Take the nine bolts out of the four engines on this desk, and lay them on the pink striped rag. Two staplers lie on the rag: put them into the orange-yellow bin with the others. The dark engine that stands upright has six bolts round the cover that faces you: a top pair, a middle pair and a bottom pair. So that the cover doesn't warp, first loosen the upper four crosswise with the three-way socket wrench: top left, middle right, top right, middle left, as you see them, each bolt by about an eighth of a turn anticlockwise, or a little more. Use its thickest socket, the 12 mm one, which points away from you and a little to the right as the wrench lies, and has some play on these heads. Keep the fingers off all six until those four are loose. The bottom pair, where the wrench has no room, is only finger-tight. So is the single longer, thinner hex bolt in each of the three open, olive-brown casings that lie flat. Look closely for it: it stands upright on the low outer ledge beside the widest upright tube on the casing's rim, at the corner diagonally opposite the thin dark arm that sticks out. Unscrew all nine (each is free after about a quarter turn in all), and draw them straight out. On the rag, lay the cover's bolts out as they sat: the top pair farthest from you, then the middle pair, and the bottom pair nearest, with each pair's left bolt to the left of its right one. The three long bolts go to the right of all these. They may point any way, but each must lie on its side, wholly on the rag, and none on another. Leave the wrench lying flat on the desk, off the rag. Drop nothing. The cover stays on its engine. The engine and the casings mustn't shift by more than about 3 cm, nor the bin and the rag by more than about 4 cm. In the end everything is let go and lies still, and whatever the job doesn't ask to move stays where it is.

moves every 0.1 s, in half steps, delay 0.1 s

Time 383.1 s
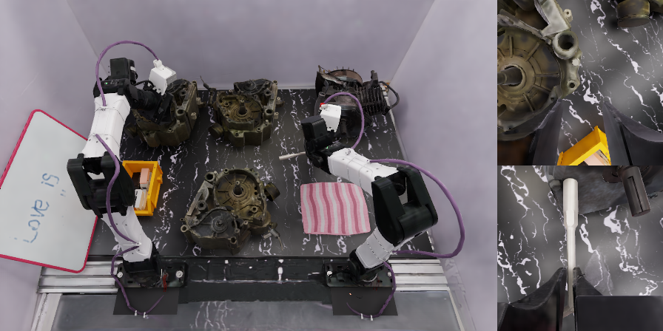C559 R560711402529553579595493469008 L435688411543574552577500436040

R478504506495492496493
R481504507497492499493
R481504507497492499493
R481504507497494499493
R481504507497494499493
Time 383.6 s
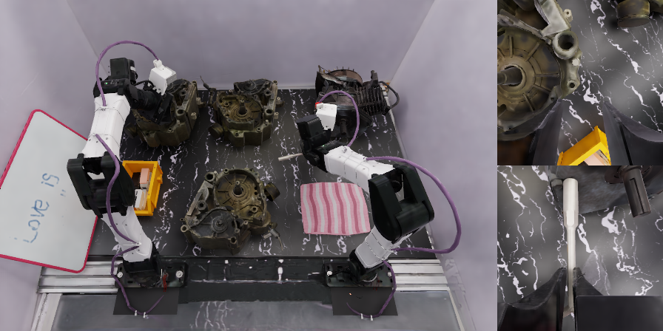C559 R560711402531554579595489470008 L435688411543574552577500436040

R482504506497494499493
R484504505498494501493
R484502505501494502493
R484502505501494502493
R485500506501494502493
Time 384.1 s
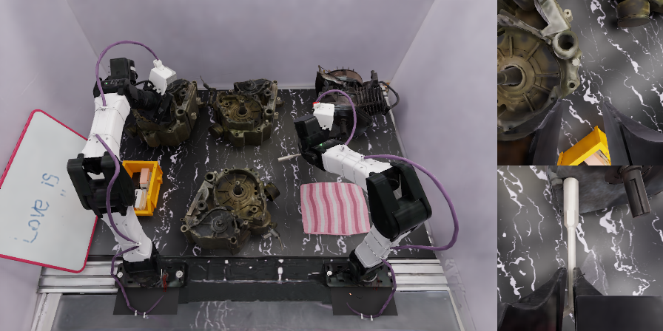C559 R560711402533554578594486470008 L435688411543574552577500436040

R487500505501494502493
R487500505502494503493
R487498505502496503493
R487500505502496503493
R487498505502496503493
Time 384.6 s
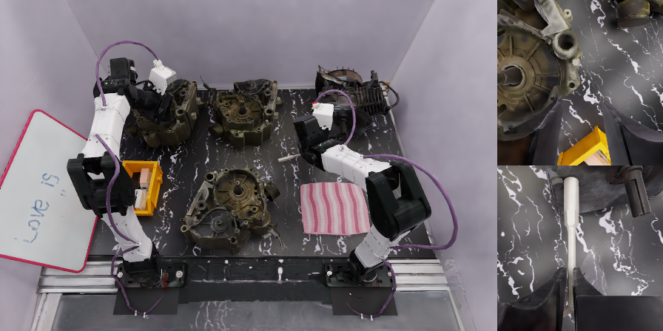C559 R560712402533554578594485470008 L435688411543574552577500436040

R487498505502496503493
R487498505501496506493
R487498505501496506493
R487498505503496505493
R487498505501496506493
R487498505501496506493
R487498505503496505493
R487498505501496506493
R487498505501496506493
R487498505501496506493
R487498505501496506493
R490498499503496505493
R491500493503496505493
R493500488503496505493
R494500482504496507493
R497500479504498507493
R496500474502498508493
R495500473502498508493
R496500470502498508493
R493498469503500512493
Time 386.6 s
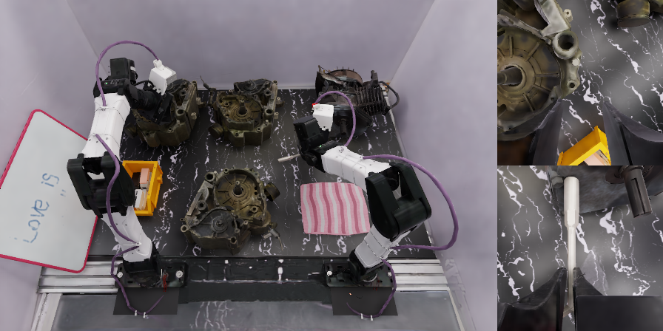C559 R560712402533552579594486470008 L435688411543574552577500436040

R489498469502502515493
R483498468504506523493
R477498469505510527493
R473498470508512533493
R468498470510514536493
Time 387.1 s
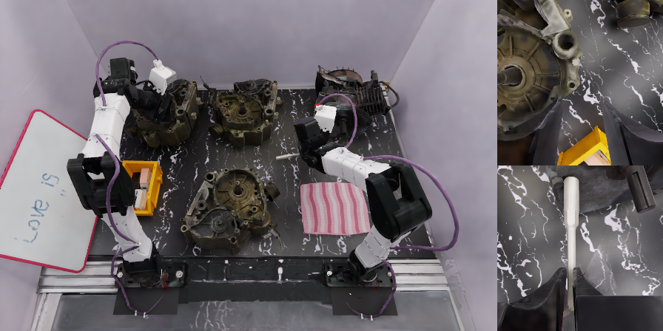C559 R558712402532552579593497464008 L435688411543574552577500436040

R464496470510514536493
R460496472511514538493
R463496473510510533493
R464498475509508532493
R490496478509514523493
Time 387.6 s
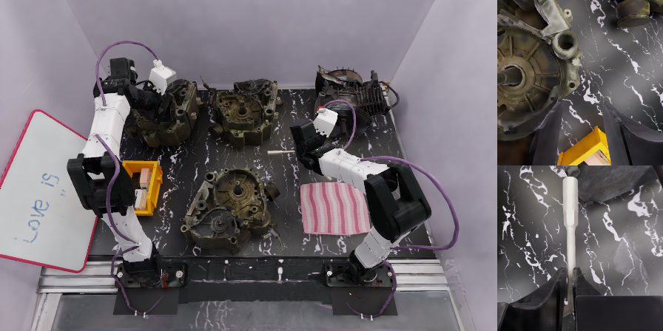C559 R547713401521554582592518464008 L435688411543574552577500436040

R530496484508524514493
R548498488506528506493
R551500488505528504493
R553502487503526501493
R552502490502526499493
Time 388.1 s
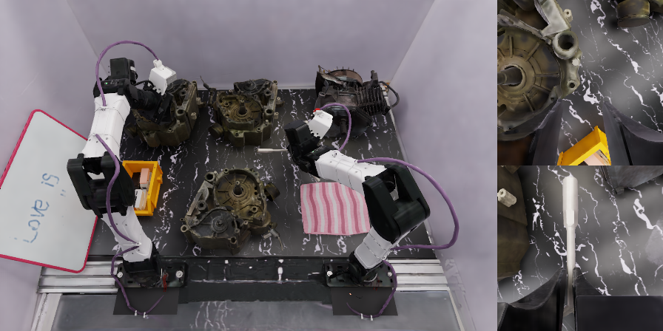C559 R543712402518553583588529462008 L435688411543574552577500436040

R555504491502524496493
R555504491501522495493
R556504492500522493493
R556506492500522493493
R559508493498522492493
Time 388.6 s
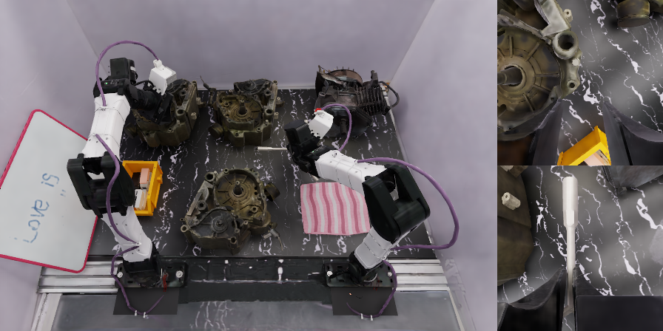C559 R543711402518552583588530462008 L435688411543574552577500436040

R560508495498522492493
R561508497498522492493
R559506498499522491493
R556502497500520493493
R557500499500520493493
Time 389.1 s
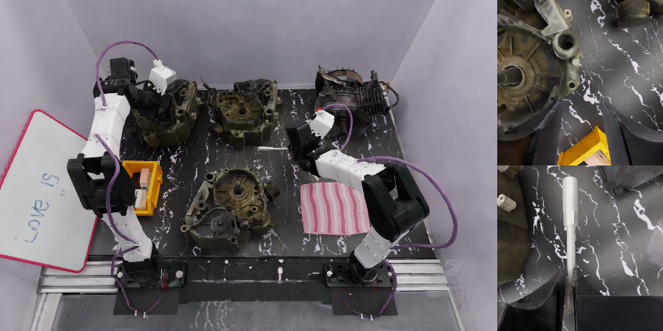C559 R544712403518553583587530461008 L435688411543574552577500436040

R556498497500520493493
R555500495499520491493
R554500493499520491493
R551500493499520491493
R551500493499520491493
R549500492499518491493
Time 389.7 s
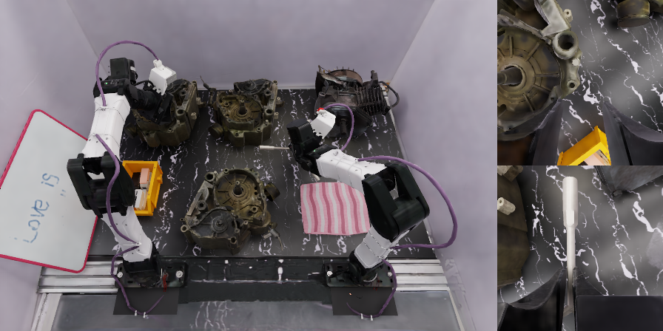C559 R546712404519553583587531460008 L435688411543574552577500436040

R543500491499516491493
R533500490500514493493
R522498490501510495493
R513498490501506497493
R507498491
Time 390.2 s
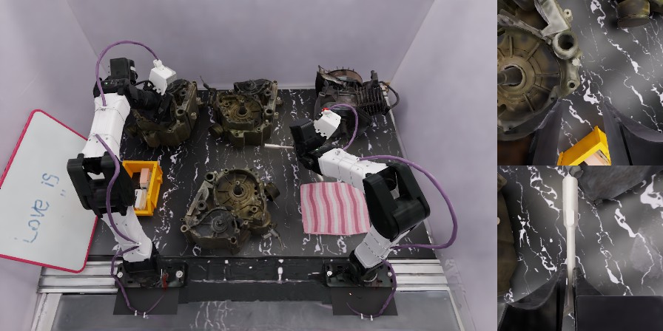C559 R551712403527552581584527454008 L435688411543574552577500436040

R503498494
R498496497
R497498499
hold
hold
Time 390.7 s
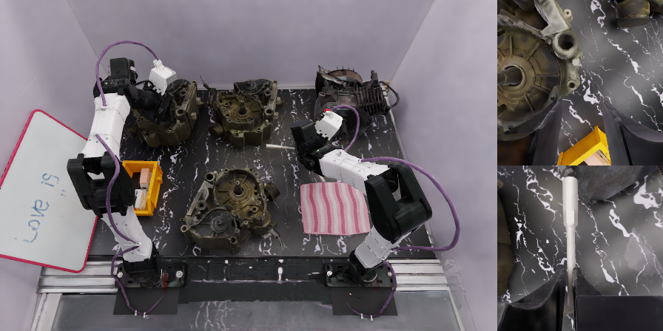C559 R552712403528552581584527453008 L435688411543574552577500436040

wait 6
R499502503
R500502504
R503502505
R505500504500500500493
R508502505
R508502505
R506502506
R504500507
R500498507
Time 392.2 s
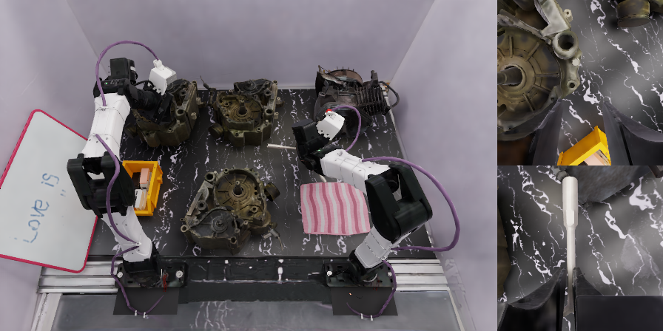C559 R553712403529552580584527452008 L435688411543574552577500436040

R498498508501500502493
R497498506
R497498506
R497498506
R497498506
R497498506
R497498506
R497498506
R497498506
R497498506
R497498506
R497498506
R499498505
R498498504
R498498504
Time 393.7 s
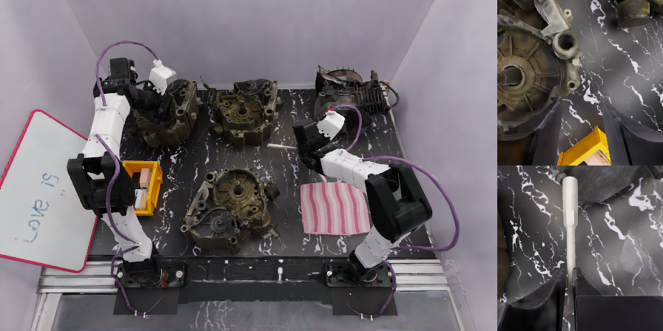C559 R554712403529553580584527452008 L435688411543574552577500436040

R498498504
R497496502
R496496498501498502493
R495496496
R494496494
R491496493
R489496493
R484496493
R482498492
R479498492
R479498492
R481498491
R482496492
R486498492
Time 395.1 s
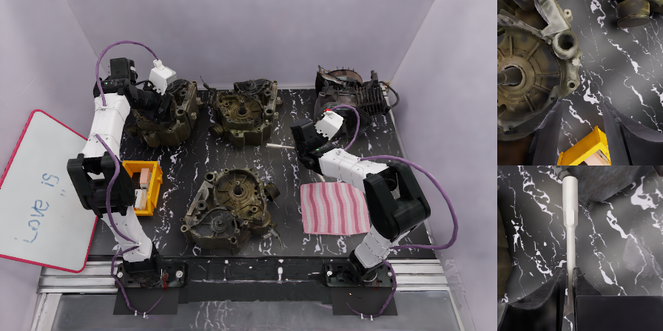C559 R552712403529552580583527452008 L435688411543574552577500436040

R490500492
R494504490
R495504491
R500504493
R505504497
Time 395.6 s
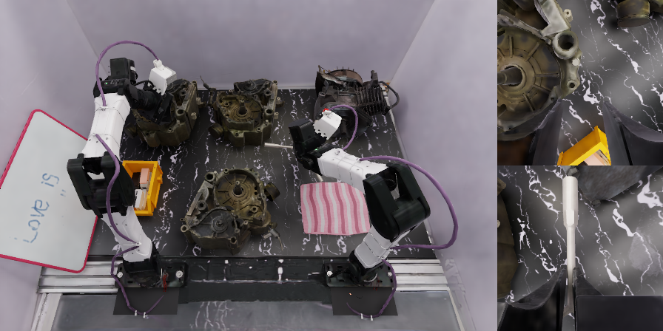C559 R550712403528552581584528453008 L435688411543574552577500436040

R509504499
R510504501
R510504501
R510504501
R509504499
R509504499
R509504499
R509504499
R507504500
R503502498
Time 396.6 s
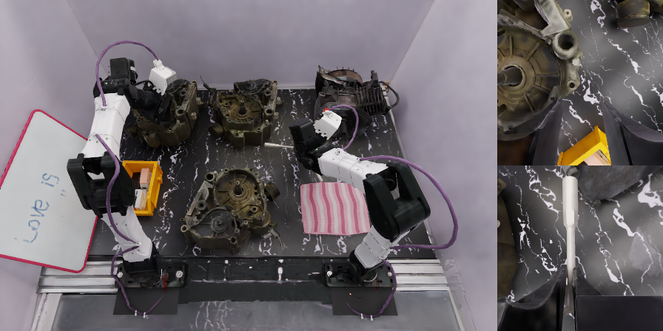C559 R551712404528552581583529453008 L435688411543574552577500436040

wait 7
R502502499
R503502501
R505502501
R505502501
R508502502
R508502502
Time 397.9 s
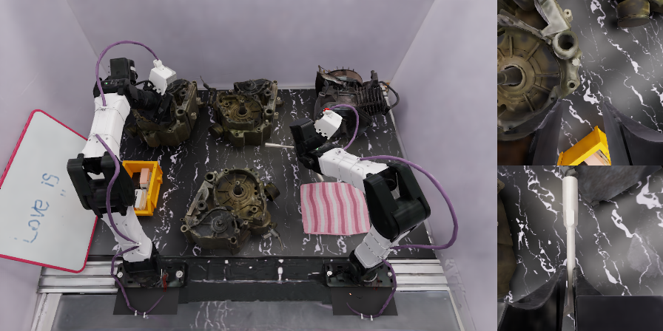C559 R551712404528552580584528453008 L435688411543574552577500436040

R509502504498502501493
R508502502
R508502502
R508502502
R508500502
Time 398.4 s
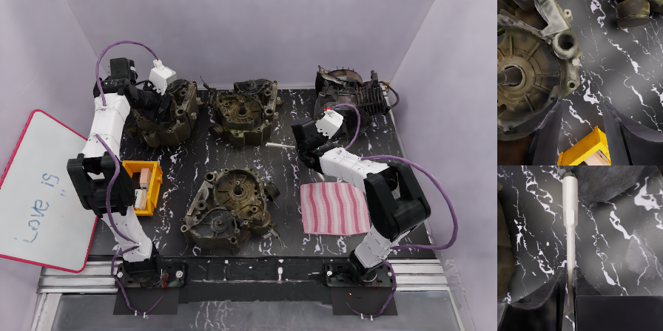C559 R552712404528553580583528452008 L435688411543574552577500436040

R507500500
R505500501
R505500501
R505500501
R505500501
R504500500
R504500500
R504500500
R504500500
hold
R504500500
hold
R506500499499500498493
R509498499499496498493
R509498499499494498493
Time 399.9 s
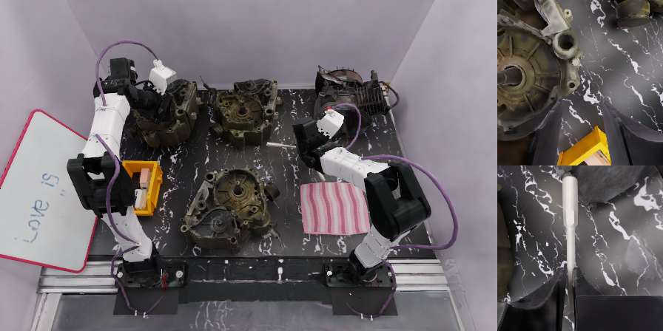C559 R553712404528553580584528453008 L435688411543574552577500436040

R511496498498492501493
R511496496498490501493
R511496496498490501493
R511496496500490500493
R511496496501490502493
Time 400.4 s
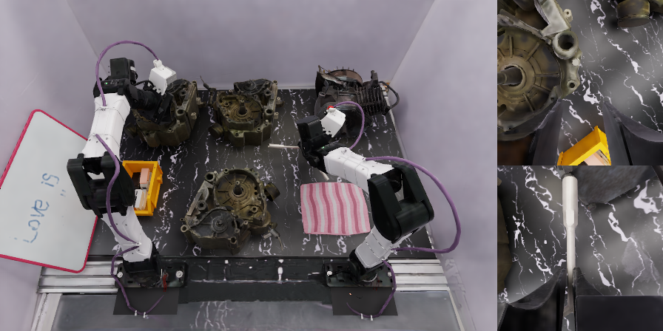C559 R554712404523555580586527457008 L435688411543574552577500436040

R512496497501490502493
R512496497501490502493
R511496498500490500493
R511496498500490500493
R511498498501490502493
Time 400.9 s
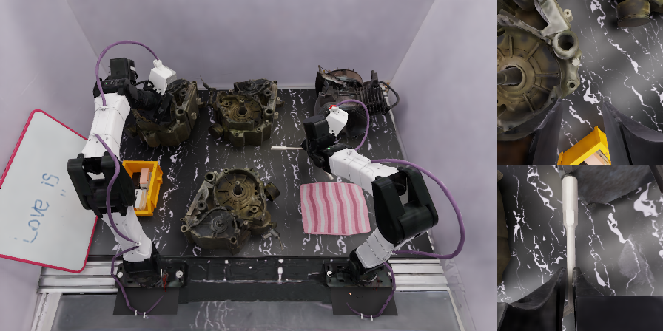C559 R555712403517557581589527462008 L435688411543574552577500436040

R511498498501490502493
R511498498503490501493
R509498499503490501493
R509498499502490499493
R508496498500490500493
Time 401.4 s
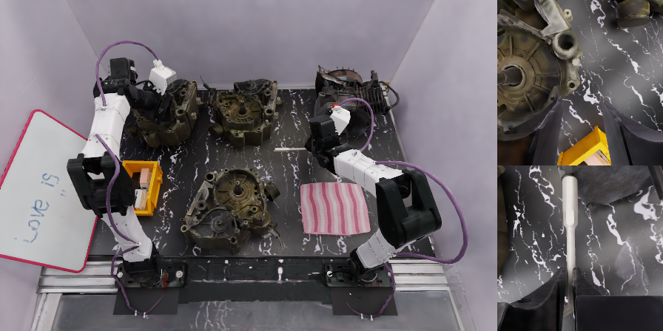C559 R556711403512557581591527467008 L435688411543574552577500436040

R506496499501490502493
R508496498501490502493
R506498499503492501493
R504498500
hold
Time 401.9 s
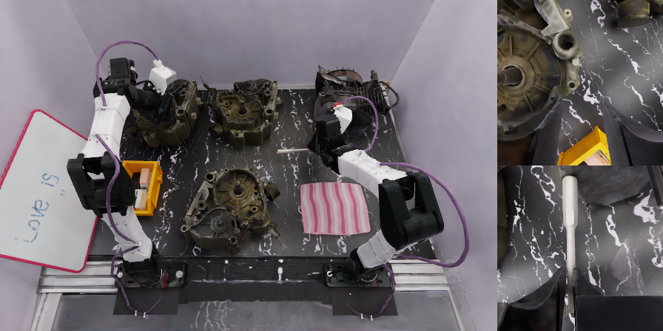C559 R557711403508558581592527472008 L435688411543574552577500436040

hold
hold
hold
hold
hold
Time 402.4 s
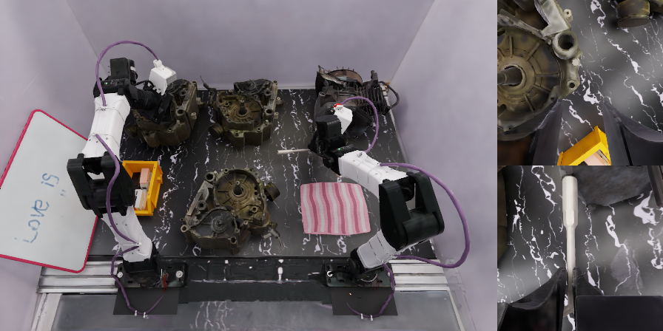C559 R558711403507558581592527473008 L435688411543574552577500436040

hold
R500496500
hold
R498498501
R498500504
R498500504499500498493
R496500505
R496502505500500496493
R496502505
R496502505499500494493
R494502506498500492493
R494502506498500492493
R497502506497500490493
